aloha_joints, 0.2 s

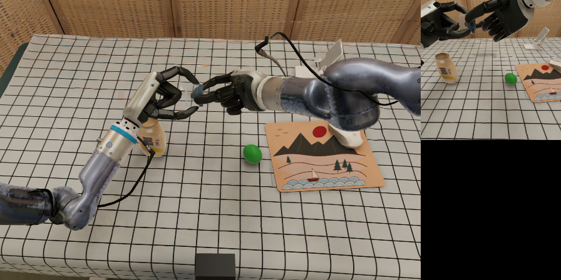R joints 67 -74 31 -98 19 28 -4, 437 48 224, -4 100 0, 86 4 -50, 54, tips -17 92 123, -32 137 142, -36 80 97, -44 81 71, -62 81 66. L joints -39 -108 -12 -56 91 78 -48, 436 57 225, 4 -100 0, 87 3 50, 43, tips 1 93 124, 19 128 147, 22 76 85, 36 79 71, 53 80 66. Camera 8 -1 699, 56 4 -83, 5 -100 -1
[-0.685, -1.884, -0.217, -0.983, 1.592, 1.364, -0.845, 0.42, 0.001, 0.093, 0.124, 0.019, 0.128, 0.147, 0.022, 0.076, 0.085, 0.036, 0.079, 0.071, 0.053, 0.080, 0.066, 1.177, -1.297, 0.533, -1.710, 0.333, 0.496, -0.071, 0.52, -0.017, 0.092, 0.123, -0.032, 0.137, 0.142, -0.036, 0.080, 0.097, -0.044, 0.081, 0.071, -0.062, 0.081, 0.066]

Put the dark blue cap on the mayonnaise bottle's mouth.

[-0.685, -1.884, -0.217, -0.983, 1.592, 1.364, -0.845, 0.00, 0.001, 0.093, 0.124, 0.019, 0.128, 0.147, 0.022, 0.076, 0.085, 0.036, 0.079, 0.071, 0.053, 0.080, 0.066, 1.177, -1.297, 0.533, -1.710, 0.333, 0.496, -0.071, 0.61, -0.017, 0.092, 0.123, -0.032, 0.138, 0.142, -0.036, 0.080, 0.097, -0.044, 0.081, 0.071, -0.062, 0.081, 0.066]
